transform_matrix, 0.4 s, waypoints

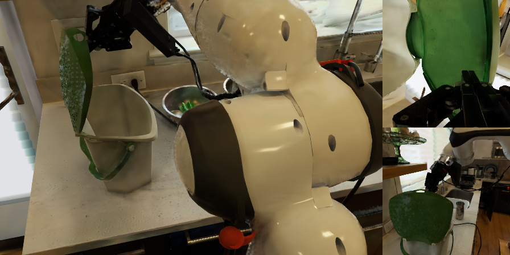R 557 248 410, 3 79 -62, -21 61 77, 0. Camera -165 145 770, 75 -14 -64, -17 -98 1
matrix: -0.978 -0.205 0.026 0.557 -0.106 0.607 0.788 0.248 -0.177 0.768 -0.616 0.410; gripper: 0.000

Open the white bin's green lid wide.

matrix: -0.981 -0.185 0.056 0.535 -0.079 0.647 0.758 0.291 -0.177 0.740 -0.649 0.408
